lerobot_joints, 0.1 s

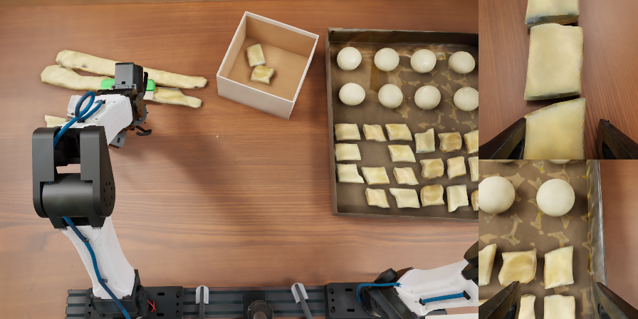R joints -53 100 69 -30 -31 -45, 315 -528 126, 64 -1 -77, -2 -100 0, 51. L joints 0 122 73 -32 -39 -75, 396 356 15, 12 62 -78, 98 -19 0, 47. Camera 38 27 919, 29 0 -96, -2 -100 -1
{"right_j1.pos": -52.8, "right_j2.pos": 100.5, "right_j3.pos": 68.8, "right_j4.pos": -30.3, "right_j5.pos": -30.5, "right_j6.pos": -44.9, "right_grip.pos": 54, "left_j1.pos": 0.4, "left_j2.pos": 121.8, "left_j3.pos": 72.8, "left_j4.pos": -31.8, "left_j5.pos": -39.0, "left_j6.pos": -75.4, "left_grip.pos": 50}

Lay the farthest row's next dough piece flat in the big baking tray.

{"right_j1.pos": -52.6, "right_j2.pos": 100.5, "right_j3.pos": 68.4, "right_j4.pos": -30.0, "right_j5.pos": -30.3, "right_j6.pos": -44.7, "right_grip.pos": 56, "left_j1.pos": 0.4, "left_j2.pos": 121.4, "left_j3.pos": 71.6, "left_j4.pos": -31.8, "left_j5.pos": -39.0, "left_j6.pos": -74.8, "left_grip.pos": 45}
